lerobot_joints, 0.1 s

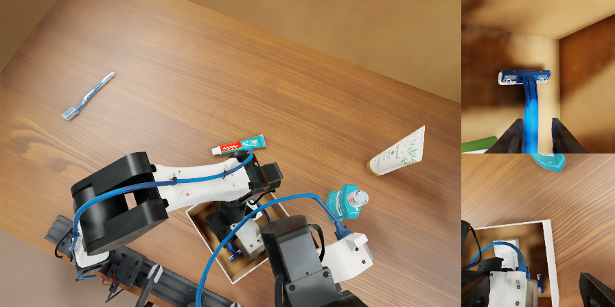R joints 44 66 71 -80 18 80, 188 -138 230, 38 -5 -92, -58 -79 -19, 65. L joints -44 119 75 -66 31 77, 151 -10 32, -57 -17 -80, -77 44 45, 22. Camera 146 -21 778, 26 12 -96, 42 -91 0
{"right_j1.pos": 44.3, "right_j2.pos": 65.9, "right_j3.pos": 70.8, "right_j4.pos": -80.1, "right_j5.pos": 17.6, "right_j6.pos": 79.6, "right_grip.pos": 67, "left_j1.pos": -43.7, "left_j2.pos": 119.0, "left_j3.pos": 74.5, "left_j4.pos": -65.8, "left_j5.pos": 30.6, "left_j6.pos": 76.9, "left_grip.pos": 22}

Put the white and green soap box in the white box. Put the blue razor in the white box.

{"right_j1.pos": 44.3, "right_j2.pos": 65.9, "right_j3.pos": 70.8, "right_j4.pos": -80.1, "right_j5.pos": 17.6, "right_j6.pos": 79.6, "right_grip.pos": 68, "left_j1.pos": -42.2, "left_j2.pos": 116.5, "left_j3.pos": 79.4, "left_j4.pos": -69.1, "left_j5.pos": 29.7, "left_j6.pos": 78.6, "left_grip.pos": 25}
